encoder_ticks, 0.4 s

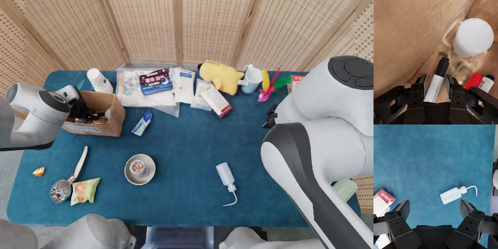R joints 23 -44 -20 -153 -15 110 59, 328 -254 300, 0 -1 -100, -100 1 0, 76. L joints 44 24 -21 -134 -35 156 63, 492 415 27, 21 -31 -93, -78 -62 3, 31. Camera 148 -27 861, 36 2 -93, 5 -100 0
2304,1549,1820,304,1873,3304,2720,76,2552,2322,1810,524,1652,3823,2770,31

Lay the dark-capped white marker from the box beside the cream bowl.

2304,1549,1820,304,1873,3304,2720,76,2620,2338,1738,510,1589,3882,2938,20
